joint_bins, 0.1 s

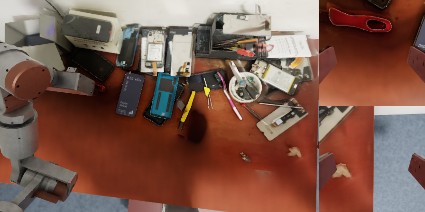R joints 113 -70 -81 -116 23 125 4, 383 -421 82, 26 1 -96, -3 -100 -2, 84. L joints -118 -89 110 -104 -13 128 -23, 494 376 94, 1 -1 -100, -5 -100 1, 84. Camera 399 61 661, 11 9 -99, 9 -99 -8

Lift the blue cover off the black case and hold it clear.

128 128 128 128 128 128 128 255 123 122 144 141 123 118 114 255
